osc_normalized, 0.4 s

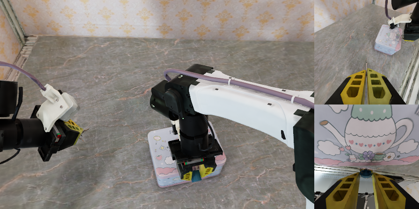R 181 -76 92, -27 -11 -96, 29 -96 2, 23. L 231 193 170, 50 -60 -63, -77 -64 0, 1. Camera -98 -19 697, 62 6 -78, 7 -100 -2

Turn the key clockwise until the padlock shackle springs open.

[-0.010, -0.006, -0.031, 0.004, 0.004, 0.003, 1.00, 0.000, 0.000, 0.000, 0.000, 0.000, 0.000, 1.00]
